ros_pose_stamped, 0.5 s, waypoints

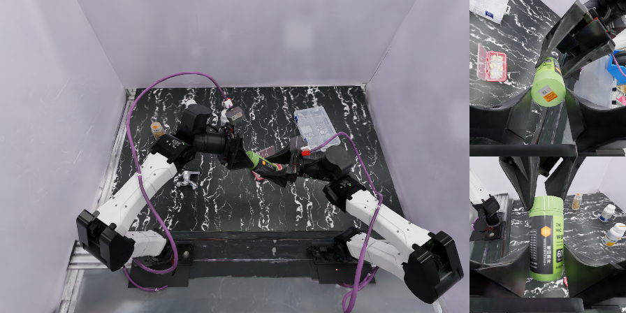R 206 -37 248, 20 98 -1, 98 -20 2, 49. L 215 19 285, 11 -91 -39, -81 -31 49, 48. Camera -162 48 952, 50 1 -87, -1 -100 -2
right_pose: {position: {x: 0.2055, y: -0.0365, z: 0.2479}, orientation: {x: -0.547, y: -0.456, z: -0.547, w: 0.440}}
right_gripper: {position: 0.0490}
left_pose: {position: {x: 0.2155, y: 0.0194, z: 0.2850}, orientation: {x: 0.753, y: -0.357, z: 0.294, w: 0.467}}
left_gripper: {position: 0.0481}

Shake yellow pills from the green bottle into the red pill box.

right_pose: {position: {x: 0.2055, y: -0.0375, z: 0.2447}, orientation: {x: -0.555, y: -0.453, z: -0.541, w: 0.441}}
right_gripper: {position: 0.0071}
left_pose: {position: {x: 0.2146, y: 0.0167, z: 0.2843}, orientation: {x: 0.532, y: -0.610, z: 0.367, w: 0.459}}
left_gripper: {position: 0.0038}
